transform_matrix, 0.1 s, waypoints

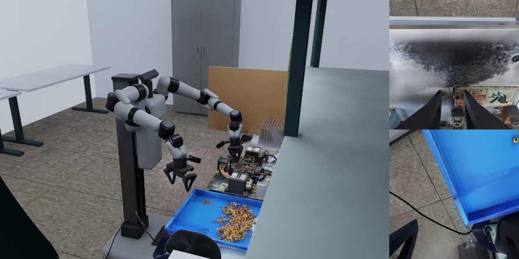R 392 -496 170, 0 0 -100, 90 -44 0, 89. L 534 64 58, 14 -1 -99, 6 100 0, 24. Base. Camera 822 -1690 881, -28 90 -34, 96 29 0
right matrix: 0.443 0.897 0.004 0.392 0.897 -0.443 0.003 -0.496 0.004 0.002 -1.000 0.170; gripper: 0.089
left matrix: -0.988 0.061 0.141 0.534 0.061 0.998 -0.009 0.064 -0.141 0.000 -0.990 0.058; gripper: 0.024
base: 0.000 0.000 0.000

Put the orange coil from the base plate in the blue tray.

right matrix: 0.436 0.900 -0.002 0.392 0.900 -0.436 0.006 -0.496 0.005 -0.005 -1.000 0.170; gripper: 0.090
left matrix: -0.989 0.062 0.136 0.534 0.062 0.998 -0.003 0.066 -0.136 0.006 -0.991 0.058; gripper: 0.000
